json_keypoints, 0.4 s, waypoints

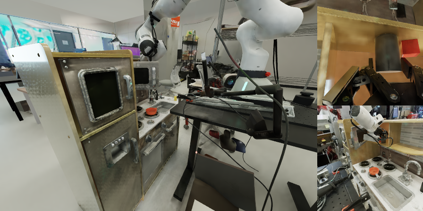R 720 256 293, 76 27 -59, -34 94 0, 55. Camera 41 832 428, 53 -76 -38, -82 -57 0
{"arm": {"points": [629.2, 223.1, 364.3, 732.9, 220.2, 293.2, 707.6, 291.1, 293.3]}}

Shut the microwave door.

{"arm": {"points": [555.0, 173.8, 403.4, 652.6, 183.0, 324.9, 618.3, 248.9, 325.0]}}
